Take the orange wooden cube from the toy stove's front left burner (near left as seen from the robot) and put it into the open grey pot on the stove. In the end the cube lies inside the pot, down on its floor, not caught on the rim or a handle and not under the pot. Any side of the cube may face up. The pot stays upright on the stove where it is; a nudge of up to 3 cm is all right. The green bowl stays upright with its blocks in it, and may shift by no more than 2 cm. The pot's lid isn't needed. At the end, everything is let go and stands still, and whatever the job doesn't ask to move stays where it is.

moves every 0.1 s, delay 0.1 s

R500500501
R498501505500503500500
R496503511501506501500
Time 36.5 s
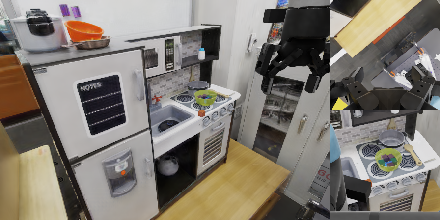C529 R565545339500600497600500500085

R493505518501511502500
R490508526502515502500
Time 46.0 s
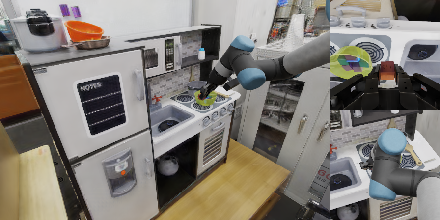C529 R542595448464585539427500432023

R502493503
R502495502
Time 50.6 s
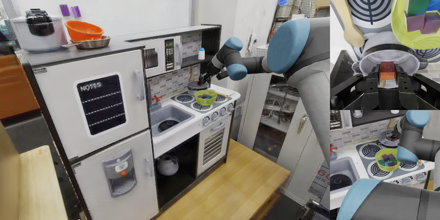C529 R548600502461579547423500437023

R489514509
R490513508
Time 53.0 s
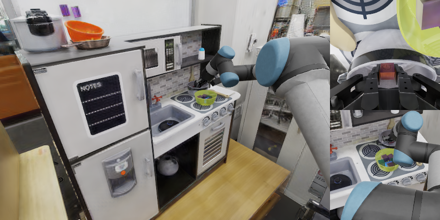C529 R544610508461579547423500437023

R495501501
R496501500
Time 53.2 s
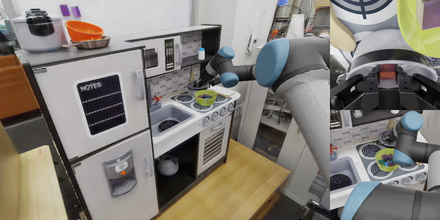C529 R543610508461579547423500437023

R496500500
R496500500
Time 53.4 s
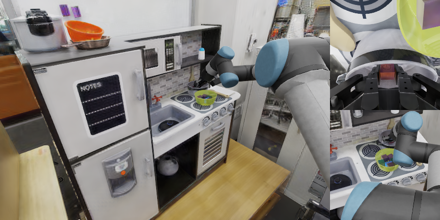C529 R543610508461579547423500437023

R497500500
R497500500
hold
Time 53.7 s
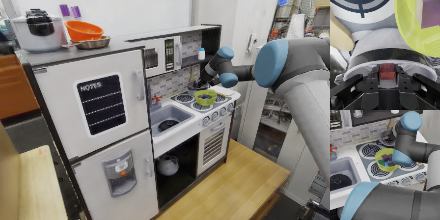C529 R543610508461579547423500436023

hold
hold
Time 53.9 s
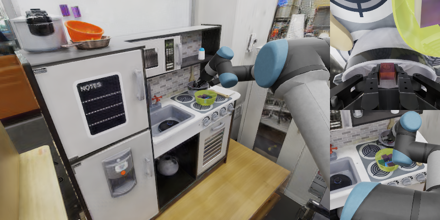C529 R542610508461579547423500436023

hold
hold
R501500500500500500514
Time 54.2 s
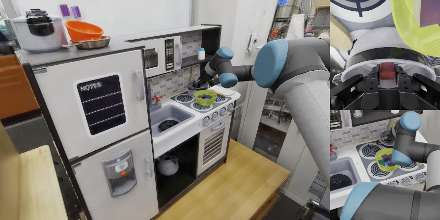C529 R542610508461579547423500436023

R501500500500500500511
R501500500500500500511
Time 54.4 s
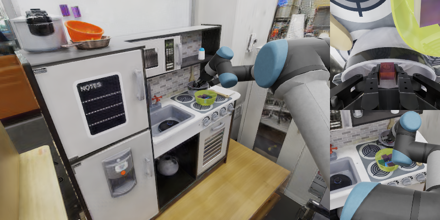C529 R542610508461579547423500436023

R501500500500500500511
R501500500500500500507
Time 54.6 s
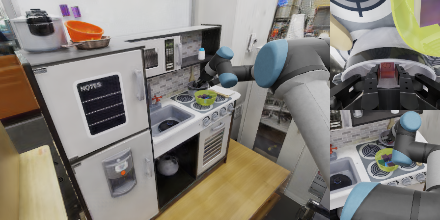C529 R542610508461579548423500436035

hold
hold
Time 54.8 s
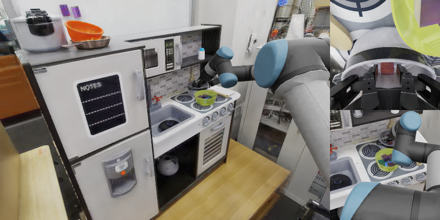C529 R542610508461579548423500436034

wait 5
R510482490
R518464479
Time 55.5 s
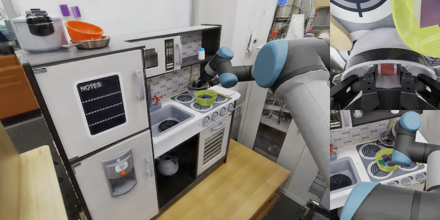C529 R542611508461579547423500436035

R528446468
R534434460
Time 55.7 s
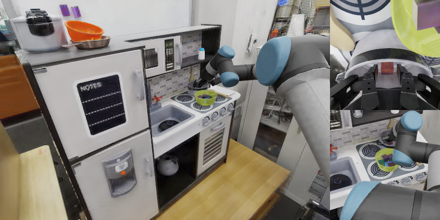C529 R545607505461579547423500436035

R539433453500500500540
R531448462500500500540
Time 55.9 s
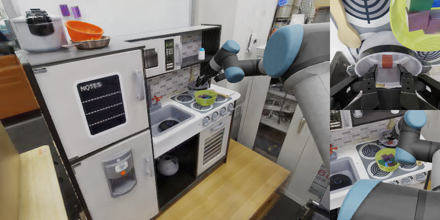C529 R549599500461579547423500436035

R534453458500500500540
R524467470500500500540
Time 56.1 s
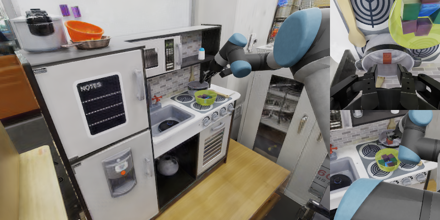C529 R553593495461579547423500436050

R517477478500500500535
R510485487500500500520
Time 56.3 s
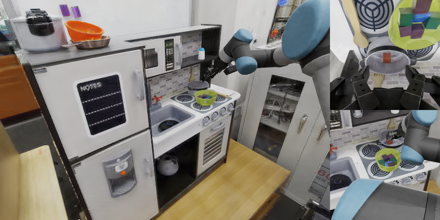C529 R556589491461579547423500436075

R505491493500500500510
R502494497500500500510
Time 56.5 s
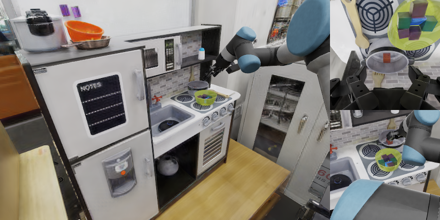C529 R557588490461579547423500436084

R501495498
R500496499
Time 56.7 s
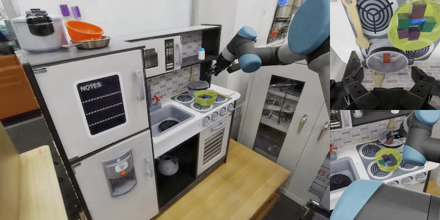C529 R557587490461579547423500436085

R500497500
hold
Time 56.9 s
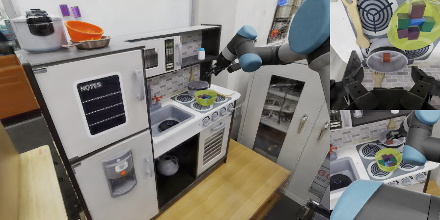C529 R558587489461579547423500436085

hold
hold
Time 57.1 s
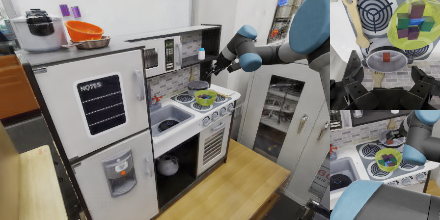C529 R558587489461579547423500436085

hold
hold
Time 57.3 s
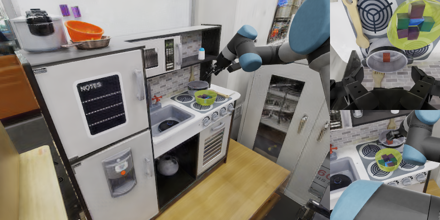C529 R558587489461579547423500436085

hold
hold
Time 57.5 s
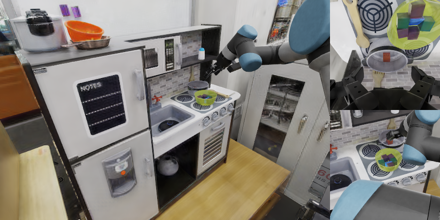C529 R558586490461579547423500436085

hold
hold
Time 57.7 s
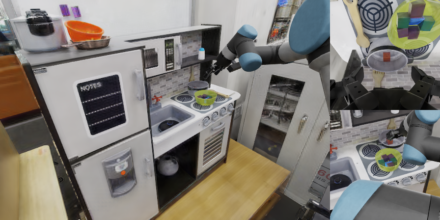C529 R558586490461579547423500436085

R500502500
R500502500
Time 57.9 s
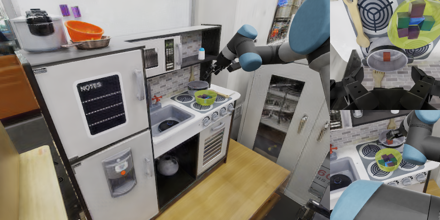C529 R558586490461579547423500436085

R500502500
R500502500
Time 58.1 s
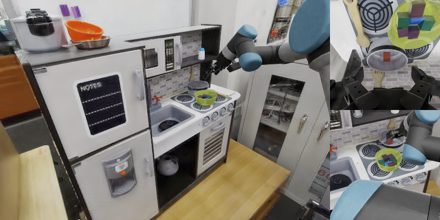C529 R558586490461579547423500436085

R500502500
done
